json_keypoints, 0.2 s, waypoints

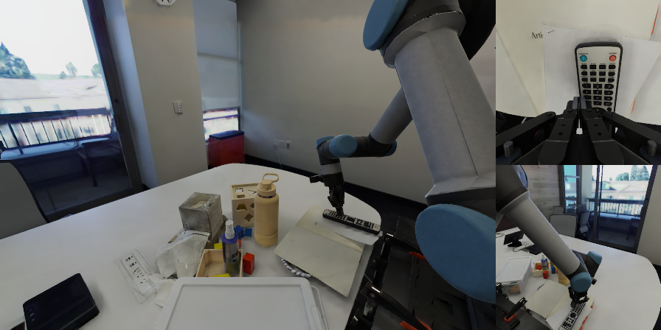R 376 -294 96, -39 22 -90, -7 -97 -21, 1. Camera 229 449 563, 59 -72 -36, -78 -63 -2
{"arm": {"points": [421.9, -321.1, 203.7, 376.4, -284.0, 98.5, 374.9, -304.8, 94.0]}}

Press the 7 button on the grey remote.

{"arm": {"points": [412.7, -321.8, 204.8, 367.1, -285.5, 99.4, 365.8, -305.4, 95.2]}}
